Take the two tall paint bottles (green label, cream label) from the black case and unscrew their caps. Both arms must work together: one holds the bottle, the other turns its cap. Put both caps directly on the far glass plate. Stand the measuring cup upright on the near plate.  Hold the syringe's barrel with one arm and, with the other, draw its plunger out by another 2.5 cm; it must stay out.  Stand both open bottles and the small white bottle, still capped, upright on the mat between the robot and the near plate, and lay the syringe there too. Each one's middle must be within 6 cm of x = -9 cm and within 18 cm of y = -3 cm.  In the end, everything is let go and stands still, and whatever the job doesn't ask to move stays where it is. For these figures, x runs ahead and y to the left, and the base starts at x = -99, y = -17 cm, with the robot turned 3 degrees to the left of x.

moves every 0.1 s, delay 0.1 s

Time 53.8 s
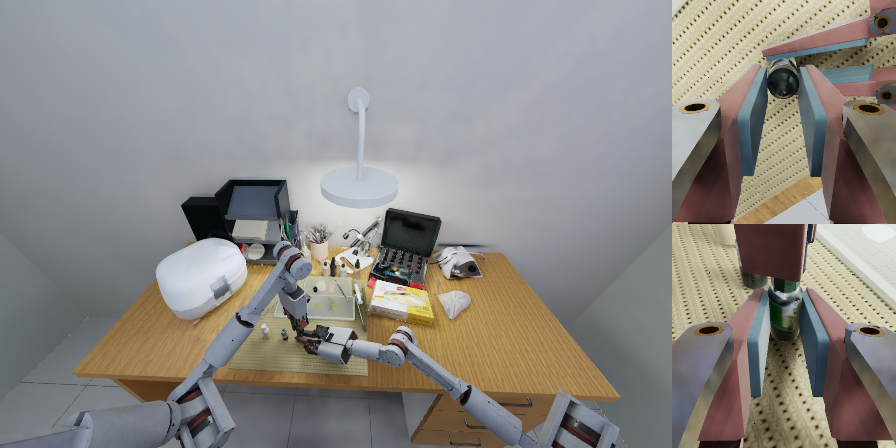C535 R470679350422547541545499589015e610653275 L470669349500600500574500433016e427639293 E500536

L500492500
L500491501e489493512
L500495501e488494511
L498499502
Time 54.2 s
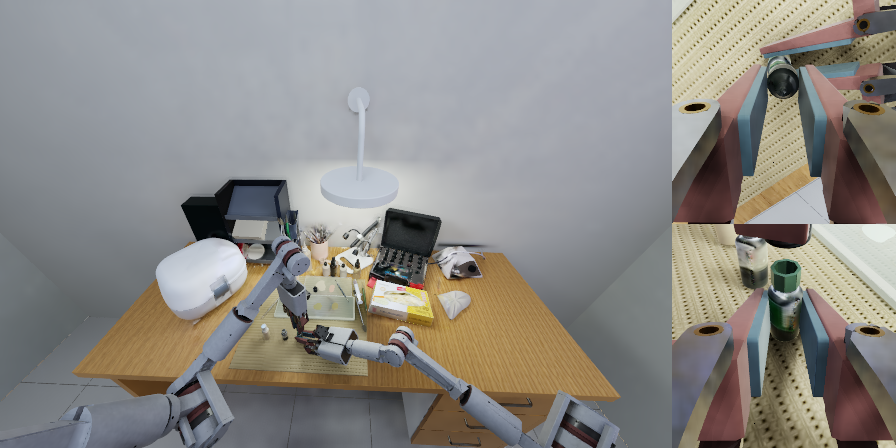C535 R470679350422547541545499589015e610653275 L470666349500600500575500433016e426638296 E500536

hold
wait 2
L501500502e501499501
L503502508500505501500e500495506
L506504517500510501500e500490511
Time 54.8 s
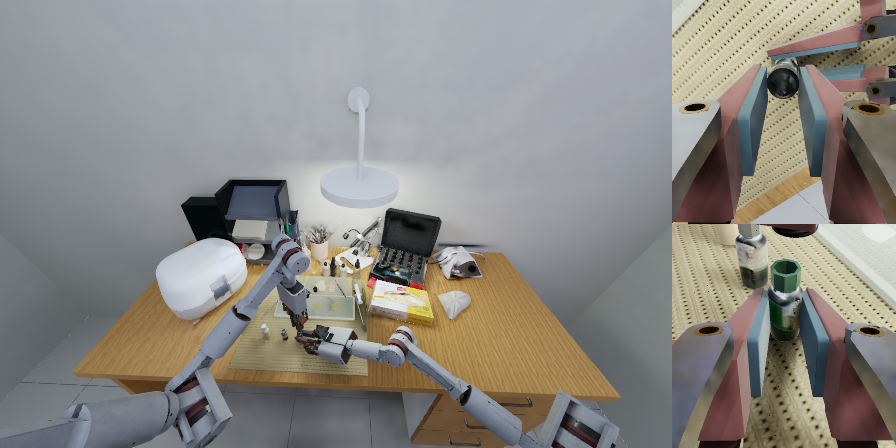C535 R470679350422547541545499589015e610653275 L471666350500600500573500432016e425636298 E500536

L508505525500513501500e500486516
L509507530499516501500e500482519
L508508535499519501500e500478522
L506507538500519500500e500476523
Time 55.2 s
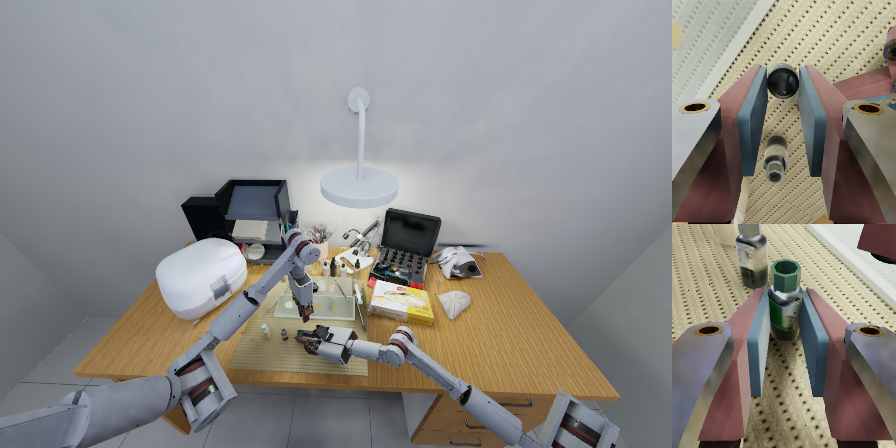C535 R470679350422547541545499589015e610653275 L474669361499600500555500417016e425630305 E500536

L504507540500519500500e500473523
L501507541500519500500e501471523
L498505540500518500500e501469522
L495504537500517500500e501469521
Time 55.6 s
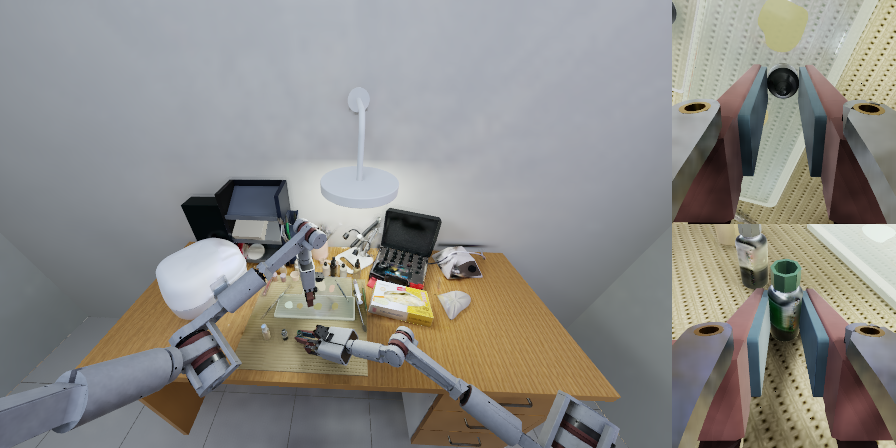C535 R470679350422547541545499589015e610653275 L476673378499600500527500404016e424619314 E500536

L493502535500515500500e502471518
L492501531500512500500e502473515
L492500525500509500500e501478512
L492499519501507500500e500484508
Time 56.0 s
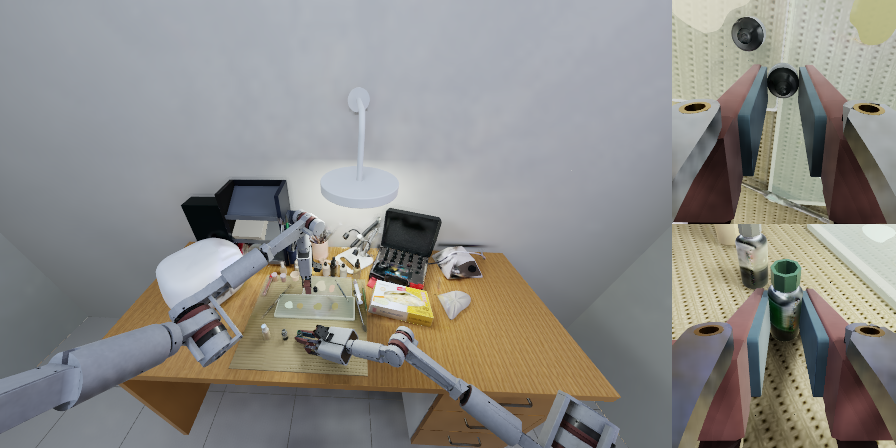C535 R470679350422547541545499589015e610653275 L473674393500600500506500400016e425608321 E500536

L496499510501504500500e499492504
L498499504e500497502
hold
hold
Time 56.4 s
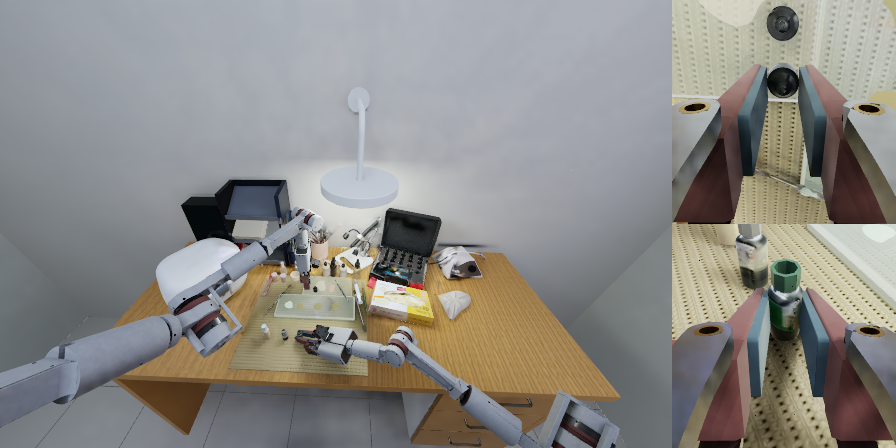C535 R470679350422547541545499589015e610653275 L472674396500600501500501400016e425604323 E500536

hold
hold
R500500500500500500522 L500503500
R500500500500500500522 L500506500
R500500500500500500515 L500507499
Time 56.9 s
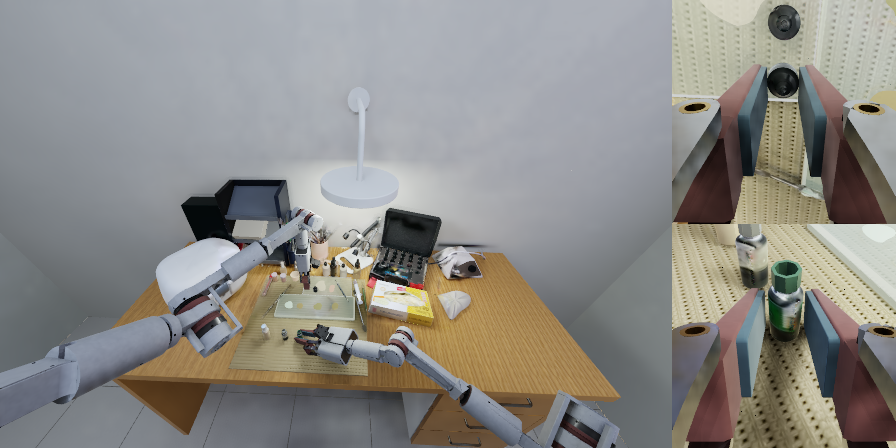C535 R470679350422547541545499589027e610653275 L471674397500600501500501400016e425604323 E500536

L500507500
L500507500e494496503
L500507499e493496504
L497503501500500500514
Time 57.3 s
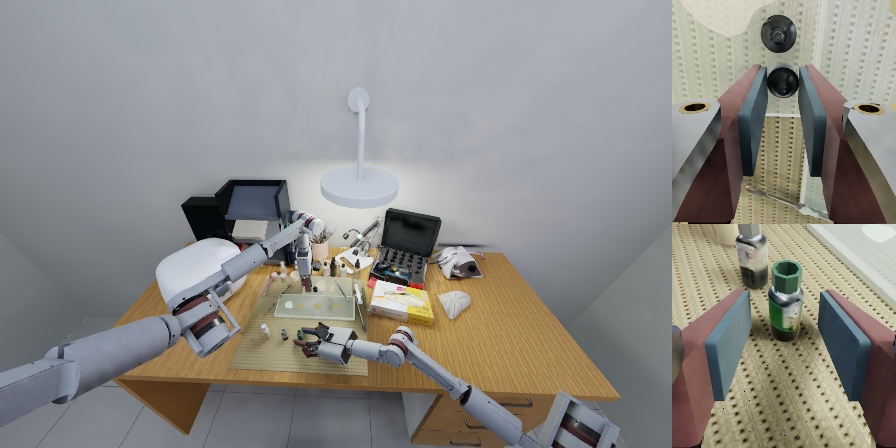C535 R470679350422547541545499589036e610653275 L472678396500600500500500400016e424604323 E500536

L499501500500500500514
L500500500500500500510
hold
hold
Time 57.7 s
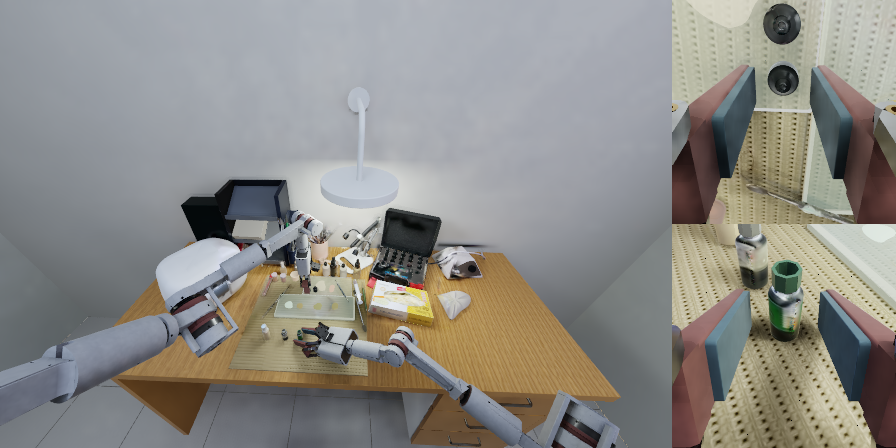C535 R470679350422547541545499589036e610653275 L472678396500600500500500400029e423603324 E500536

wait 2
R507493496 L499490501500499500500
R514486492 L498479502500497499500
R513486495499502499500 L497485504501495498500
R511490499497504498500 L495496504502494497500
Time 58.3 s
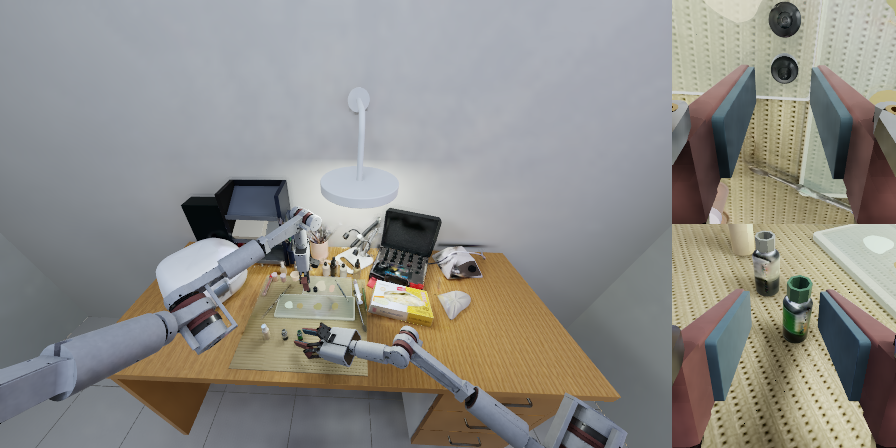C535 R473675347422548540545499589036e612653274 L471673397501600501503501400029e422602324 E500536

R510490500497504498500 L495499504501494497500
R510490500498504498500 L494499504500495497500e487499502
R505493499499503499500e494503494 L496499502501497499500e488497503
R505494503496506497500e484504495 L494498504501494498507
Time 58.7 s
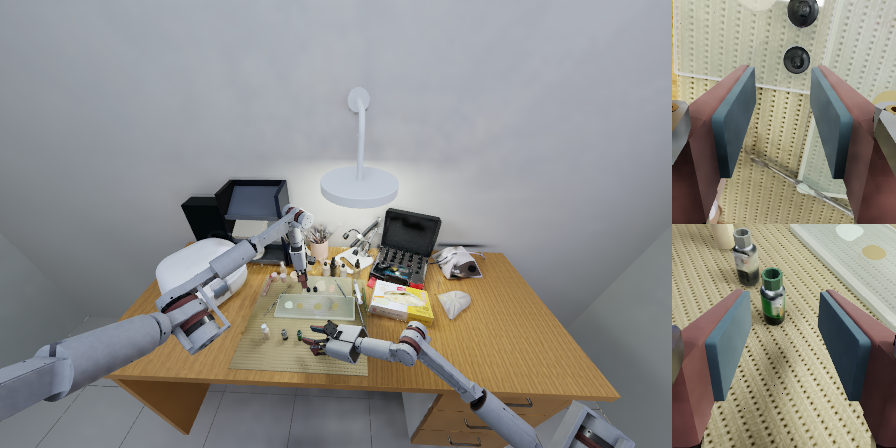C535 R478672347426552543551500586036e611654271 L469673398505600502512502401029e417604324 E500536

R508493506493510494500 L492498506501490495507
R504493504496507497500 L493499505501493497505
R503492504496507497495 L493499504501493497505
R508493506493510494495 L492497506502490495500
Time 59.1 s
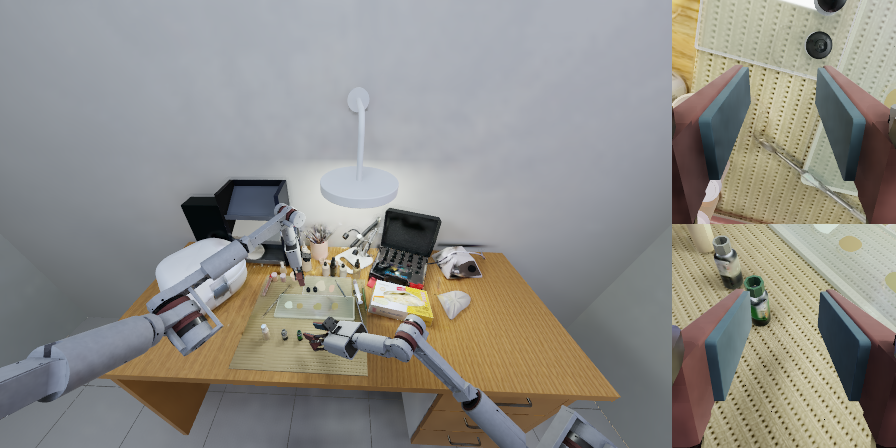C535 R481670349436560547561503579035e603655271 L466671401509599505523503403035e412605324 E500536

R503493504496507497500 L493499505501493497500
R503492505497507497500 L493499504501493497500
R508494506494509495500 L493497506502491496500
R504493504496507497500 L494499505501493497500
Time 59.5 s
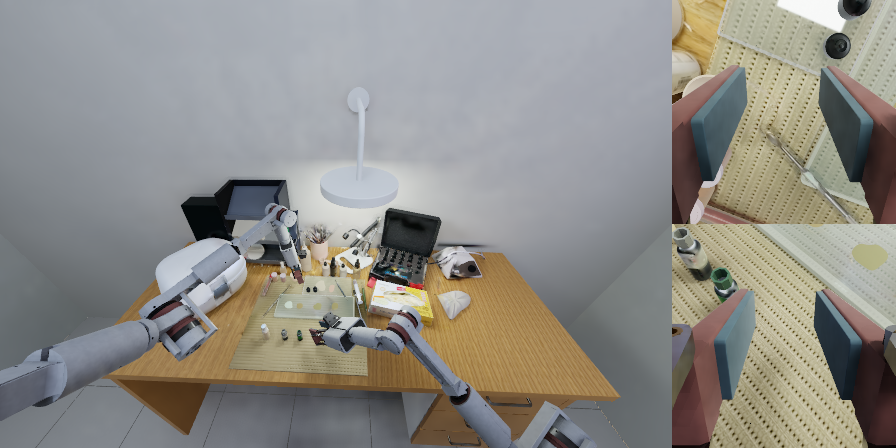C535 R485668351447569550571504570031e595654273 L464670403514599509535504406038e408608322 E500536

R503493504497507497500 L494499504501493497507
R505494504495507496500 L493498504501492497507
R505493505495507496500 L493499504501493497505
R502495504498505498500 L496499503501496498500
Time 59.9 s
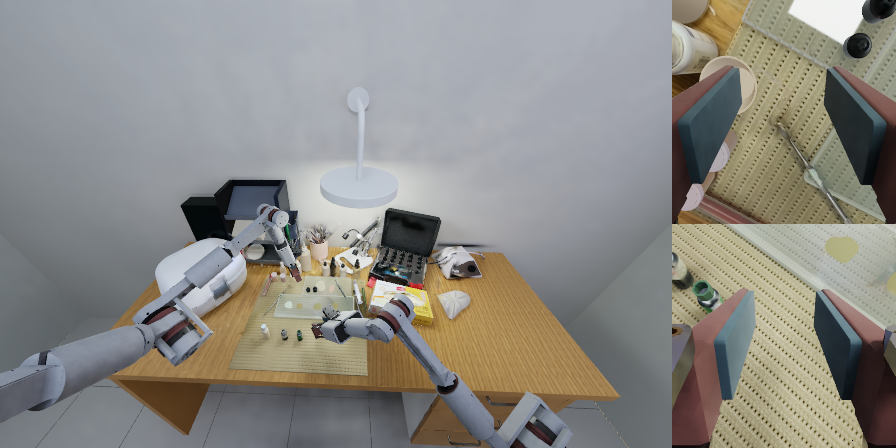C535 R487666353457575551579504561031e586652277 L461669405518598513546503411043e405611320 E500536

R501495503498504498495 L496499502501496498500
R504497503496505497495 L496499503501495497500
R503495503497505497495 L496500503501495498500
R503496503498504498500 L496499503501495498500
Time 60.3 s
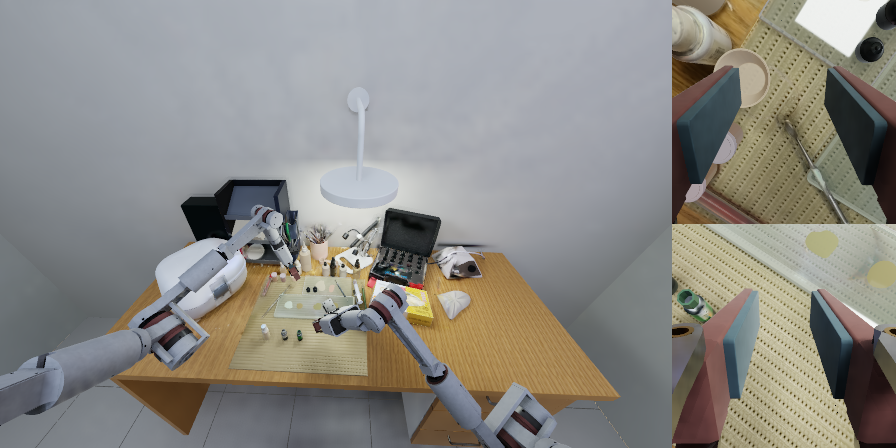C535 R489664355465579550584503555027e581650280 L459669406520597516552503415044e403613319 E500536

R502496503498504498500e496493512 L496499503500496498500
R501498502498503499500e499494511 L497500502
R501496503499502499500 L498499502501498499507
R503497502498503498500 L497499502501496498507
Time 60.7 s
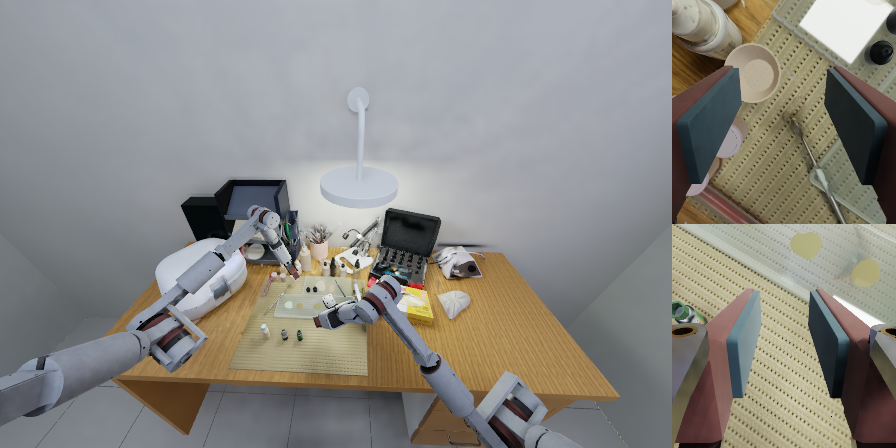C535 R490663356469581550587502550025e578647284 L458668407522596518556502417045e402614318 E500536

R503497502498503498500 L497499502501496498505
R503497503498504498500 L496499503501496498500
R502497503498504498500e497492513 L496499503500495498500
R501497502498503499500e500492513 L497499502500496498500
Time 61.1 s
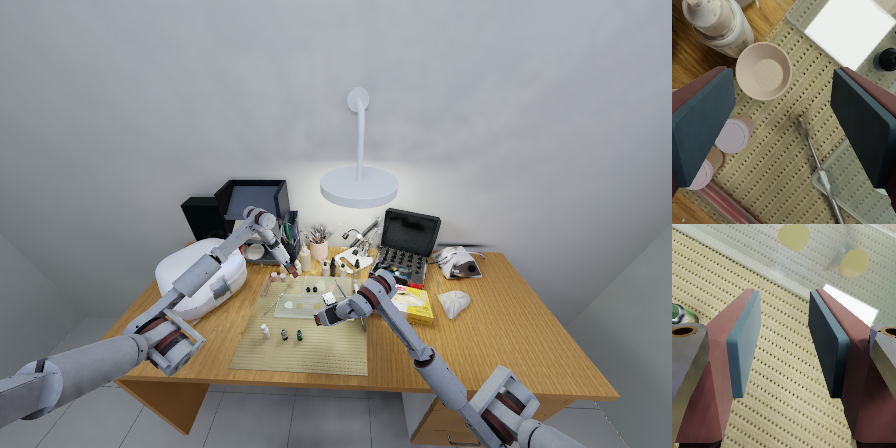C535 R491662357475584548589501545025e575645286 L456668408523595520562502421049e401616317 E500536

R503497503499503498500 L497499502501497498500
R503497502498503498500 L496500502501496499500
R502497502498503498500 L496500502500496499500
R501498502498503499500 L497499502500497498500
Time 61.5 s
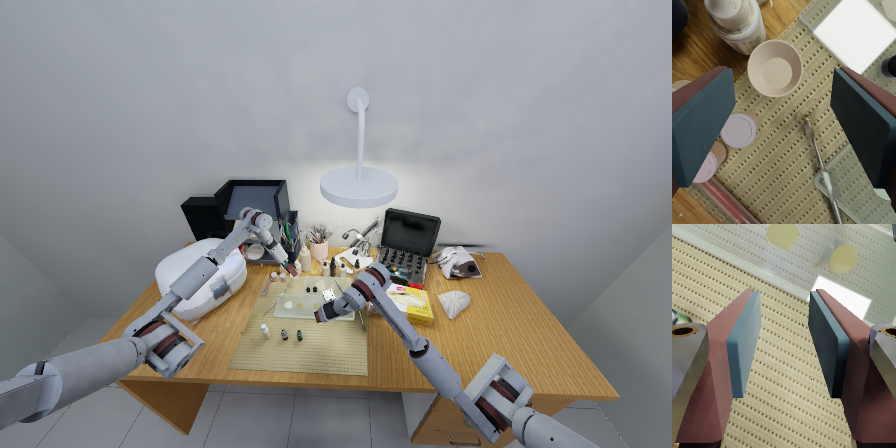C535 R493661357480586547591499541025e574642291 L455668409524594523566501425049e400617316 E500536

Re503495509 L498499502
Re505497507
hold
hold
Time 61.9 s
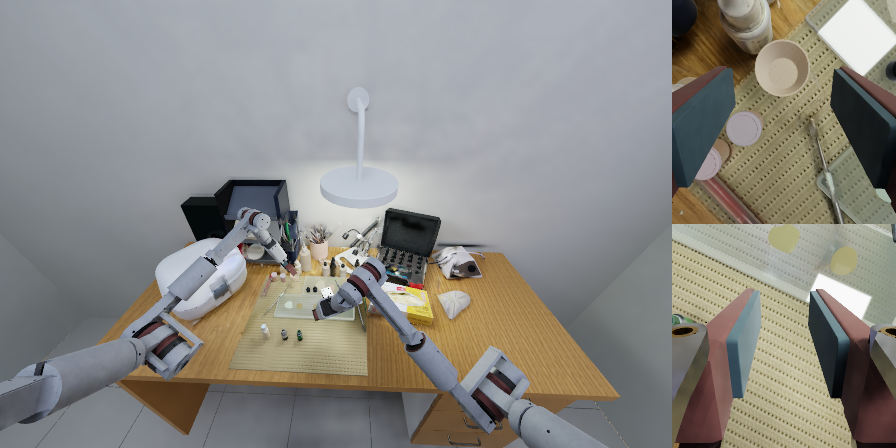C535 R491660358480586546592500539025e573640293 L454667410525594523568500427049e399618315 E500536

hold
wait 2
R503502506500501499500e501498503
R511506523498503498500e501493509
R520510542496506497500e500487517
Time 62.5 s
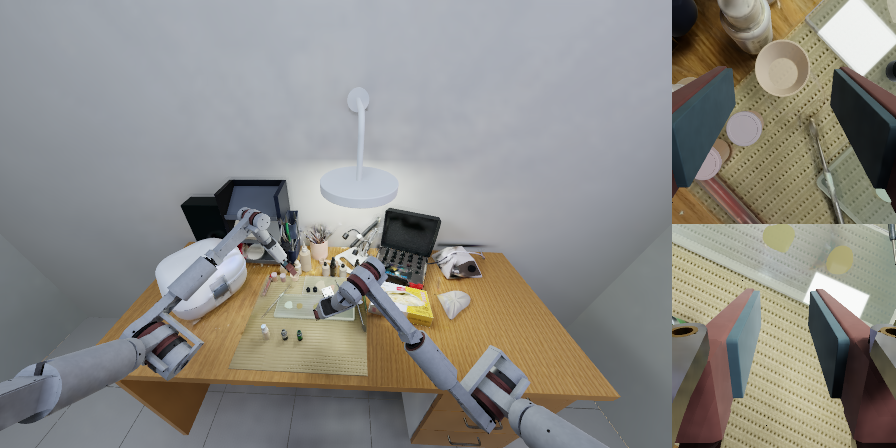C535 R493661360482587545592499538025e573639294 L454667410525594523568500427049e399618315 E500536

R528513555494508497500e501482523
R535515560492509497500e501478527
R538513559492510498500e501475527
R537512553492510499500e501474526
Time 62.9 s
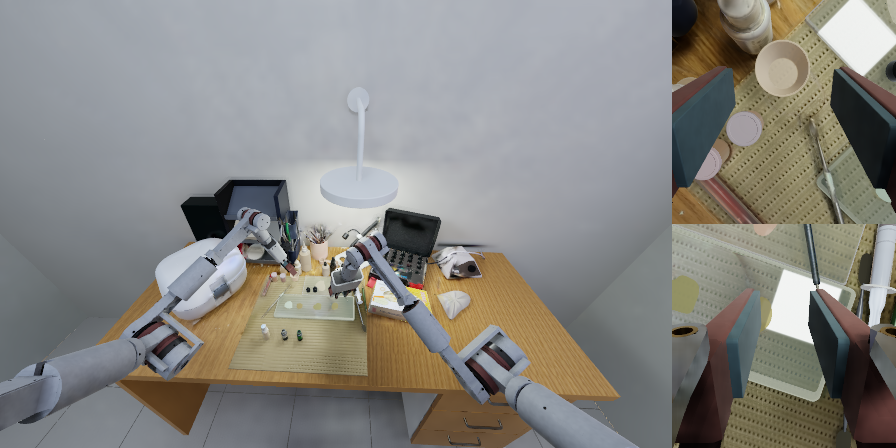C535 R505667383491592538596498527025e573632303 L454667410525594523568500427049e399618315 E500536

R533512541492508499500e501476522
R525507529494506500500e501481517
R515503516497503500500e501489510
R506501506e500496504
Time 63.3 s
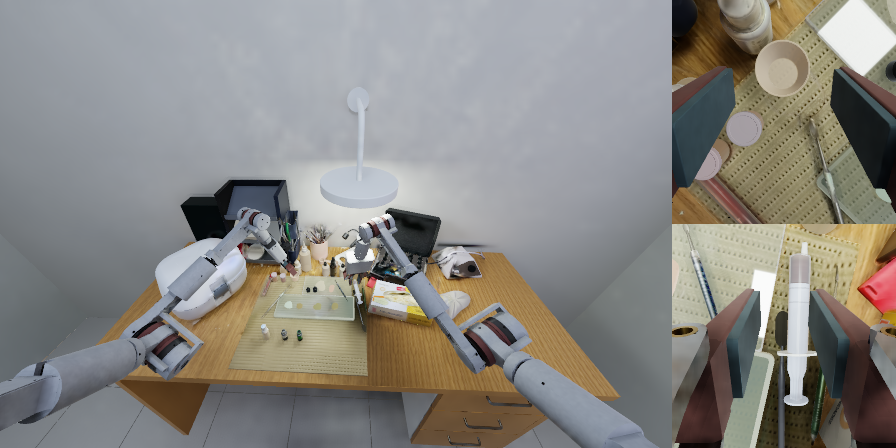C535 R517671399496595530599499516025e573623312 L454667410525594523568500427049e399618315 E500536

R501500501
hold
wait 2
R501501500 L501502500
R501503500 L501504501
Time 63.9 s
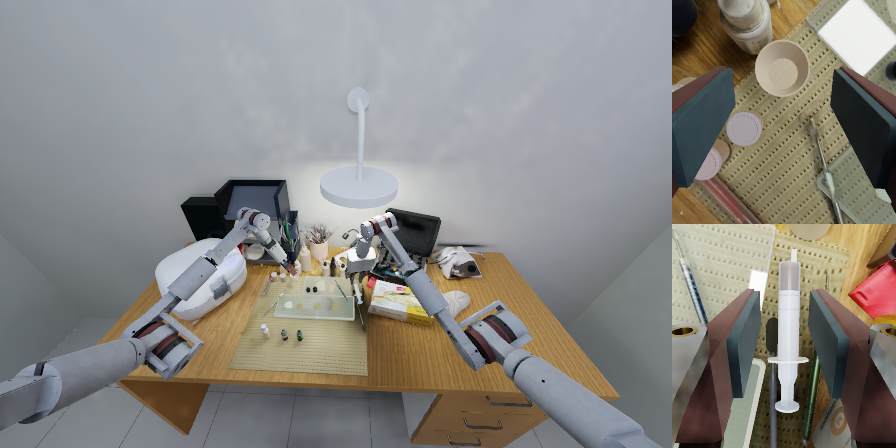C535 R518671400496596529599499516025e573622312 L454667410525594523568500427049e399618315 E500536

R501503500 L501505501
R501503500500501500500 L501504501
R501503500 L501504501
R501503500 L501504501
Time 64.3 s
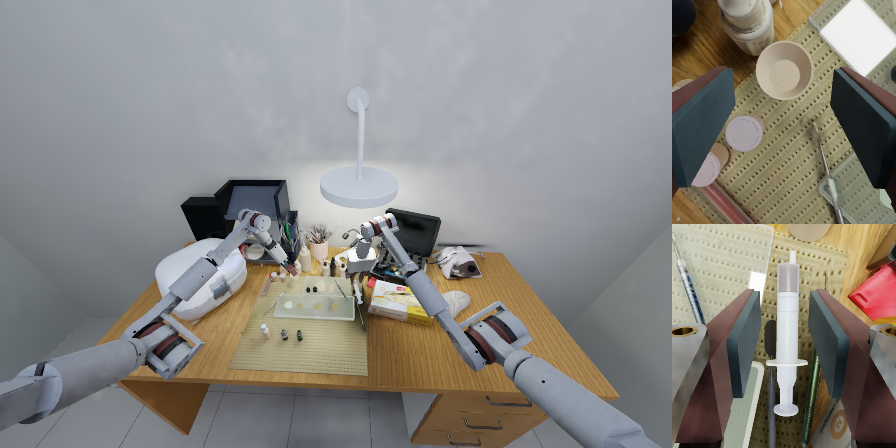C535 R518672400496595530599499516025e573623312 L454669411525594523568500427049e400618315 E500536

R501502500 L501503501
R501502500 L501503500
R501503500 L501504501
R501504500 L501504501
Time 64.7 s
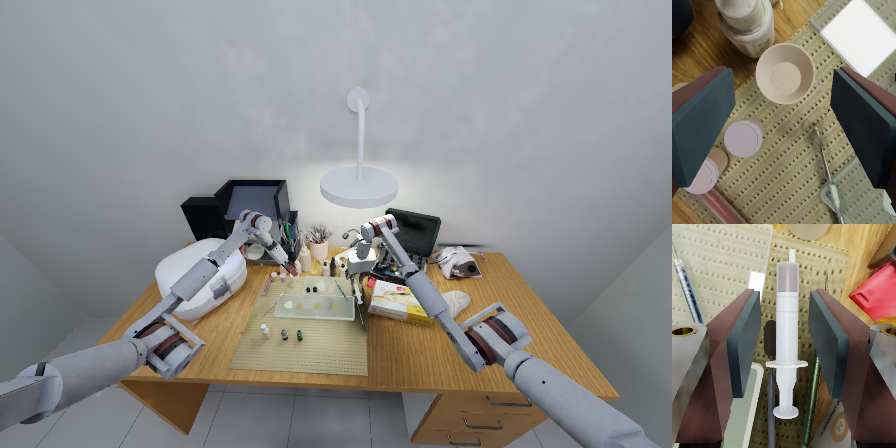C535 R518673400496595530599499516025e573623312 L455670411525594524568500427049e400618315 E500536

R501504500 L501504501
R502503500 L501504501
R502503500 L501505501
R501502501 L501503500
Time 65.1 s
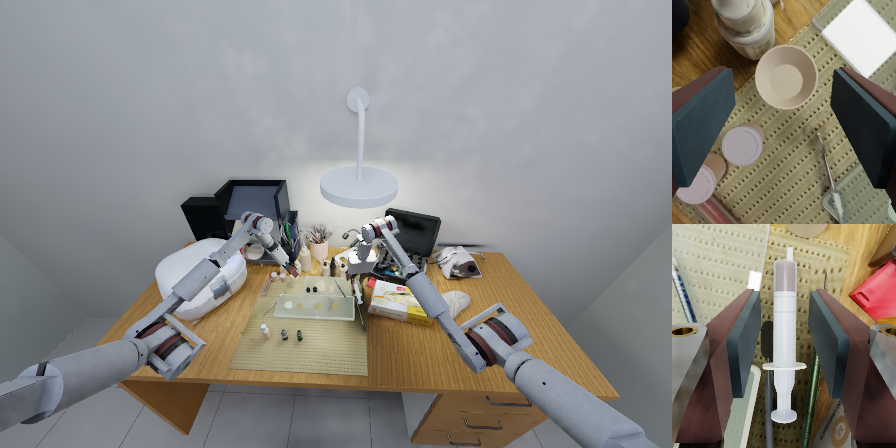C535 R519674401496595529599500515025e574624312 L455672412525594524568500427049e401618315 E500536

R500502501 L501503500
R500503501 L501504501
R500503500 L501504501
R500503500 L501504501
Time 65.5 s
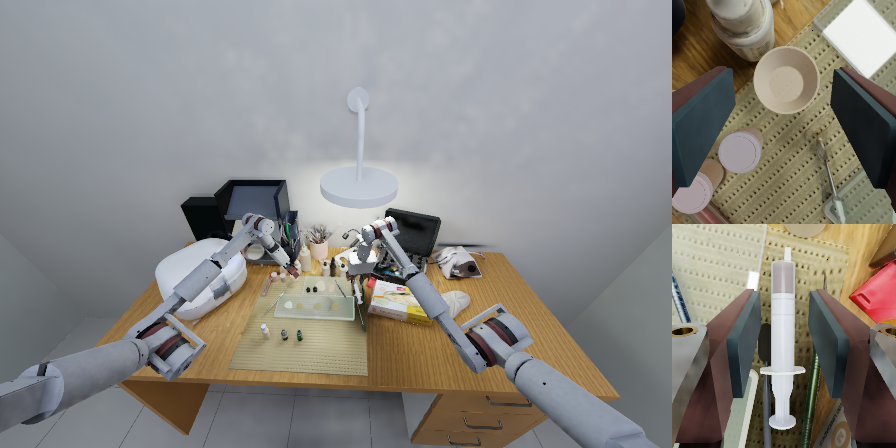C535 R519675401496595529599500515025e574624312 L456673412525594524568500427049e401618315 E500536

R500503501 L501505501
R501503501500501500500 L501505501
R501504501 L501504500
R500504501 L501504500
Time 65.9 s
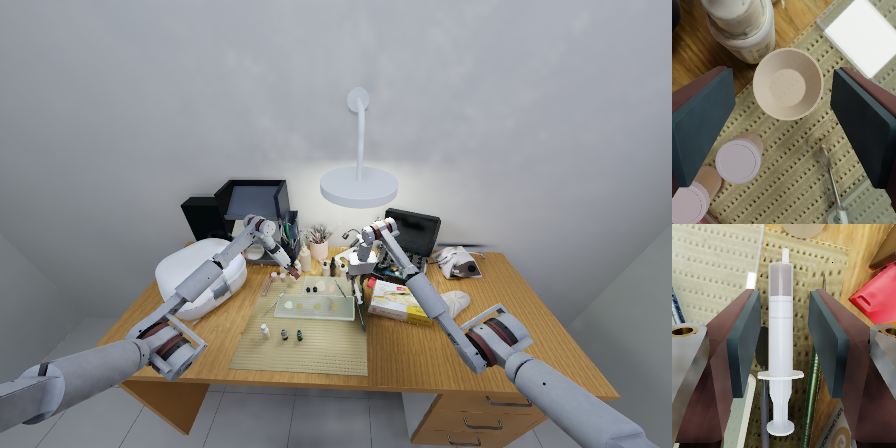C535 R519676402496595530599499515025e574624312 L456675412525594524568500427049e402618315 E500536

R500503501 L501505501
R500503501 L502505501
R500503501 L501504501
R500503501 L501504501
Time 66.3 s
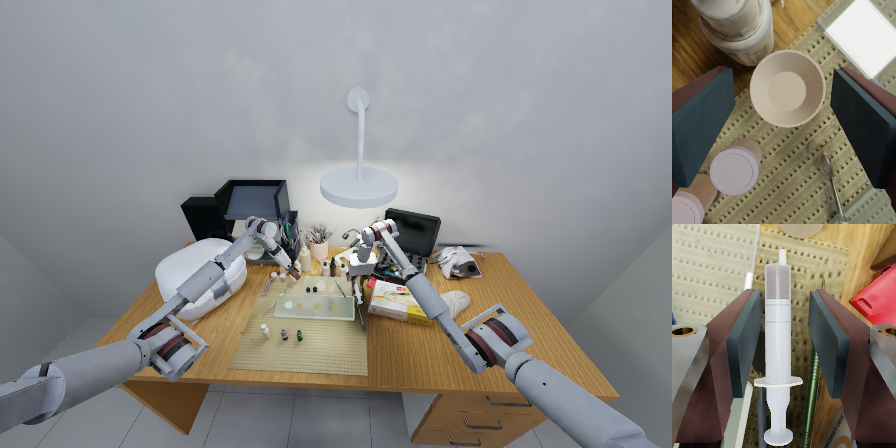C535 R520678402496595530599499514025e574624311 L457677413525594524568500427049e402619315 E500536

R500504501 L501503500
R500504500
R500503500
R500504500
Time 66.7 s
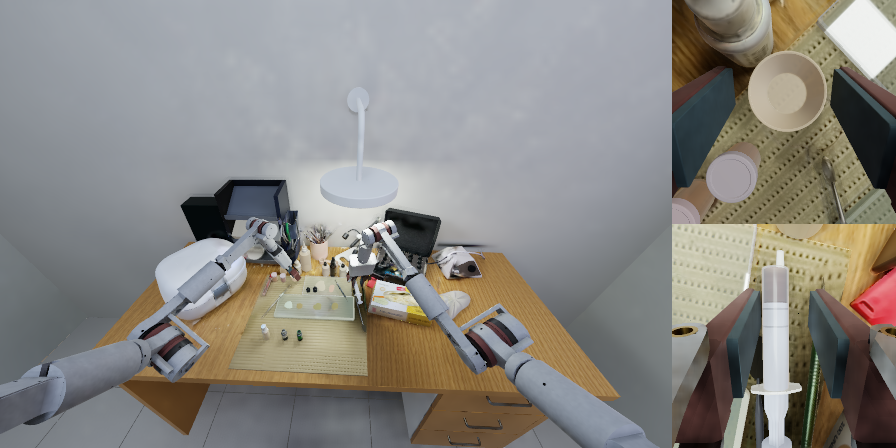C535 R520679403497595530599499514025e574624311 L457678413525594523568500427049e403619315 E500536

R500505500
R501504499
R501504499
R500500500
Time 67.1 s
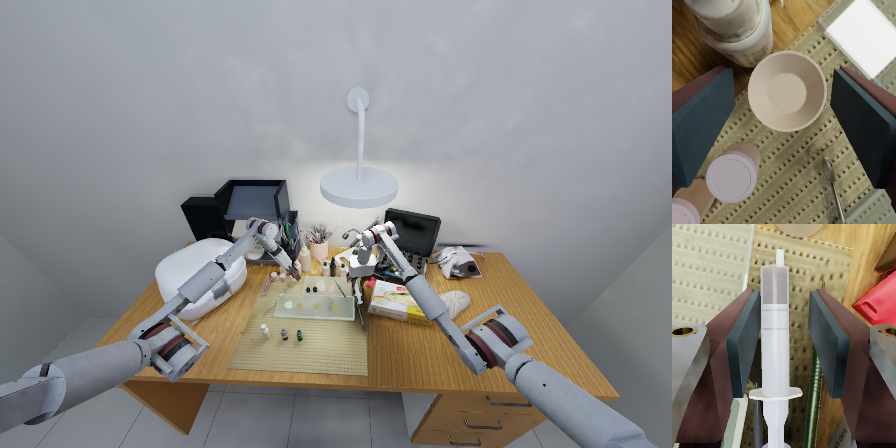C535 R520680403497595530599499514025e574624311 L457678413525594523568500427049e403619315 E500536

R500500500
R500501499
R500499499
hold
R501500500500500500495 L500500500500500500495
R500500500500500500495 L500500500500500500495
R500501500500500500490 L500500500500500500490
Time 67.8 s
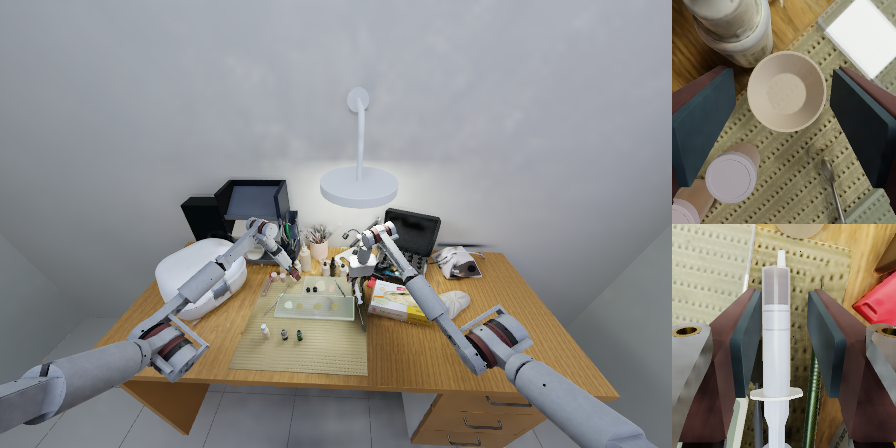C535 R520680403496595530599499514023e574624311 L457678413525594523568500427047e403619315 E500536

R500501500500500500490 L500500500500500500490
R501500500500500500491 L500500500500500500490
R500500499500500500493 L500500500500500500490
R500500500500500500495 L500500500500500500490
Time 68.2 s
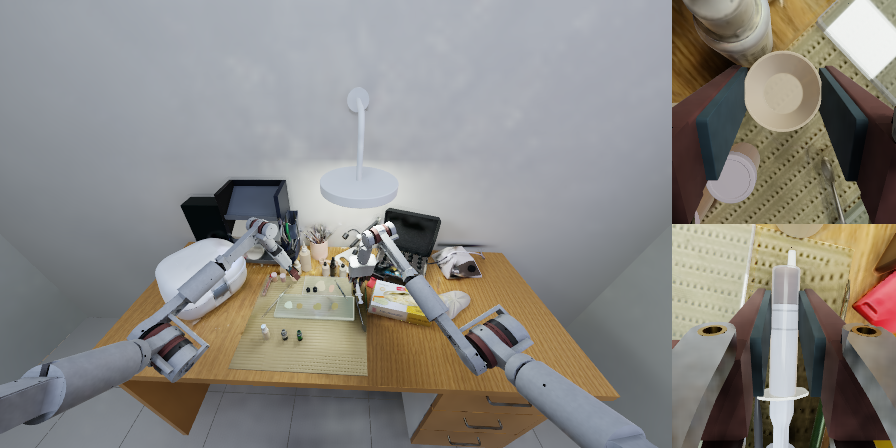C535 R520680403497595530599499514014e574624311 L457678413525594523568500427035e403619315 E500536

R500500500500500500495 L500500500500500500490
R500500500500500500505 L500500500500500500495
L500500500500500500495
R500491498 L501491499500500500495
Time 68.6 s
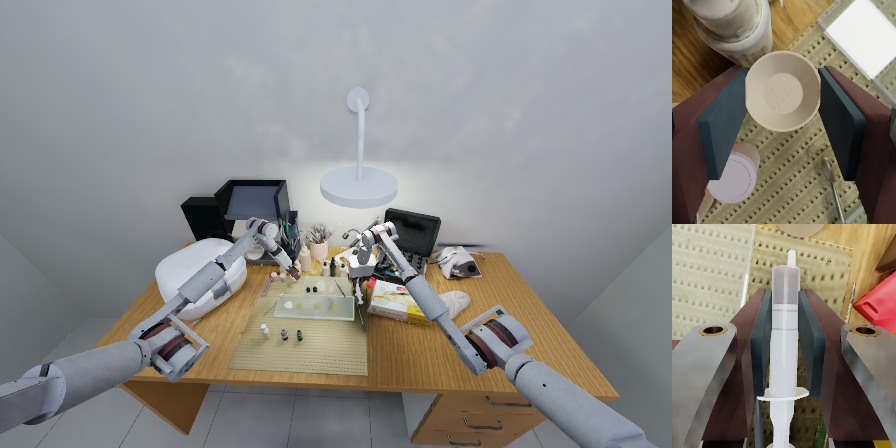C535 R520680403496595530599499514013e574624311 L457678413525594523568500427035e403619315 E500536

R500483497 L501483498500500500505
R497480487 L506479488
R494479475 L512478478
R494483477 L512483479
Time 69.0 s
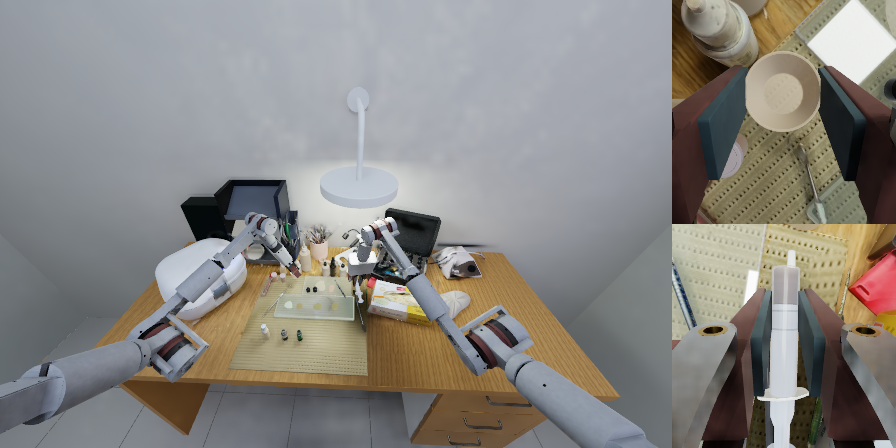C535 R519673398496595530599499514013e574625311 L459671409525594523568500427035e403619315 E500536

R496488482 L510487483
R498493491 L505493491
R499499499 L502498498
L500500500
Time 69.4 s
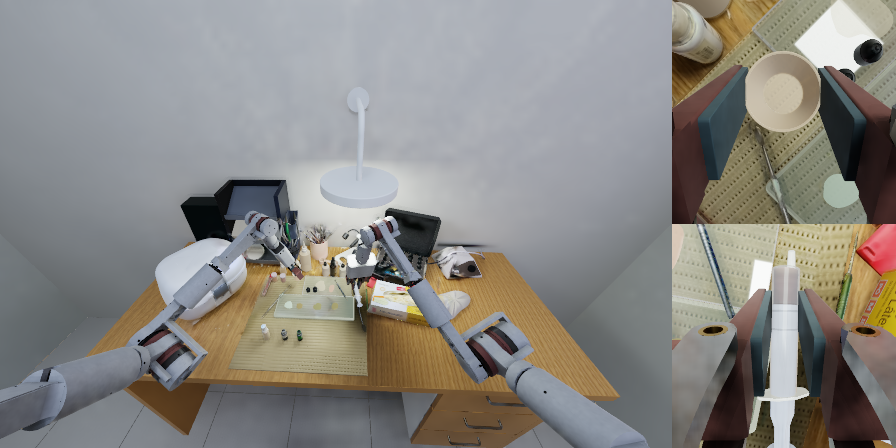C535 R517669391496595530599499515013e574627309 L462666403525594523568500427035e403621313 E500536

hold
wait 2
R500500497500503500500 L503501495500502500500
R499500494500506500500 L506503490500503500500
R498500493500507500500 L506504489500503500500
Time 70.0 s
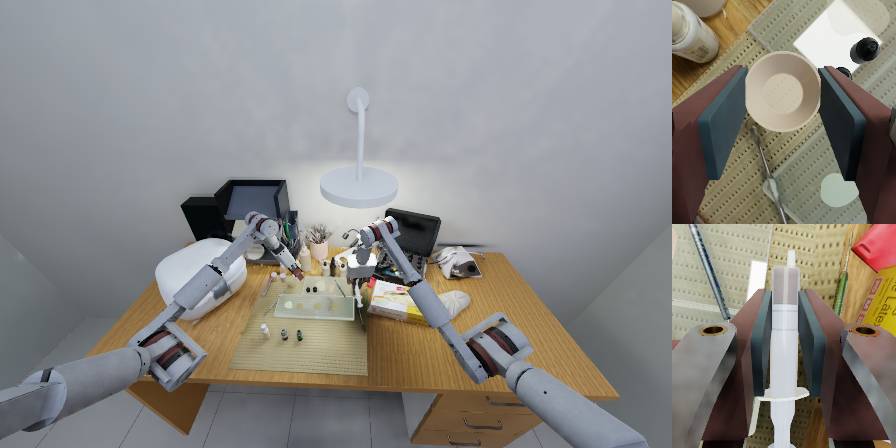C535 R518669391498595530599499511013e574627308 L463667402526594523567500426035e402622312 E500536

R498500494500507500500 L506504489500504500500
R498500494500506500500 L505503488500504500500
R498500493500506500500 L505503488500503500500
R498500492500508500500 L506503489500503500500
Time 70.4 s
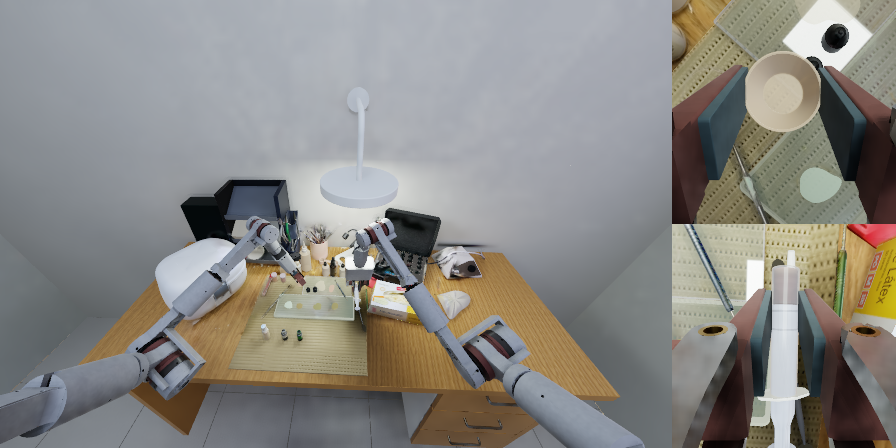C535 R518669388501595530600499500013e571628307 L466668397527594522563500422035e402625310 E500536

R497500491500510500500 L506504489500504500500
R497500490500510500500 L506504488500504500500
R497500490500509500500e498501499 L506503488500503500500
R497500490500510501500e499500500 L506503489500503500500
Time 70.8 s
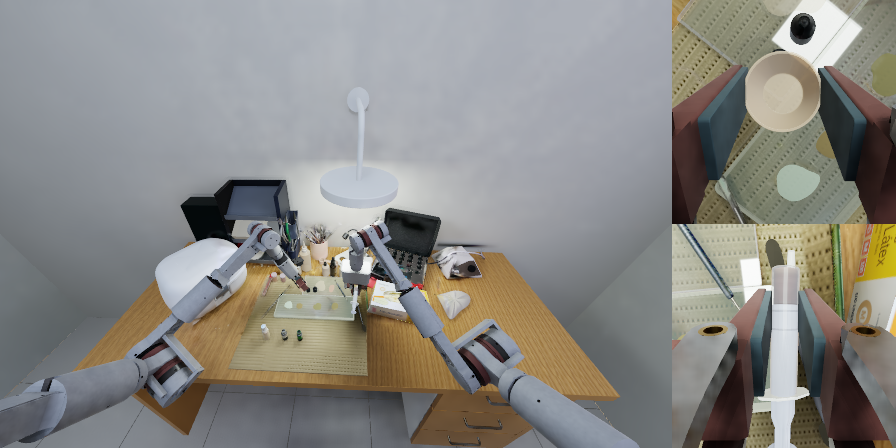C535 R517670384505595530599499485013e569629305 L469669392528594520559500419035e402627308 E500536

R499500491500510500500 L506503489500503500500
R498500491500510500500 L506504488500504500500
R497500490500510500500 L506504488500504500500
R497500490500509500500 L505503488500503500500
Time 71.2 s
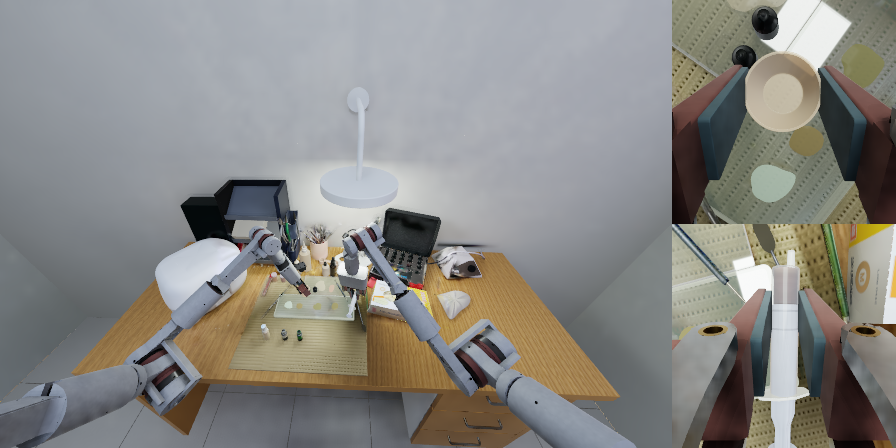C535 R516670380510595529595499469013e567629304 L471671387529594519554500416035e402629306 E500536

R497500490500509500500 L506503488500503500500
R497500490500510500500e498498501 L506504489500504500500
R497500490500510500500e500497503 L506504489500504500500
R499500492500510500500 L504506490
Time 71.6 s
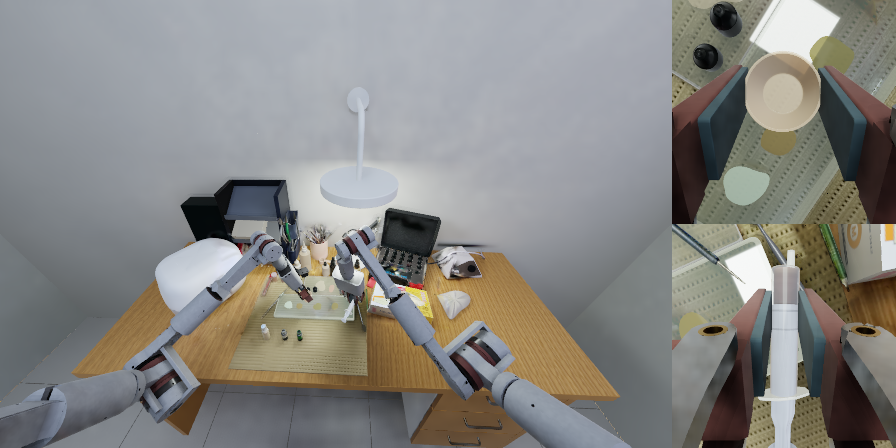C535 R515670375514595527589500455013e564629303 L474672382530594517550500413035e402631304 E500536

R498500491500510500500 L504508492500502500500
R497500490500509500500 L502509496
R497500490500509500500 L500509499
R497500490500510500500e498497502 L499505500500500500518
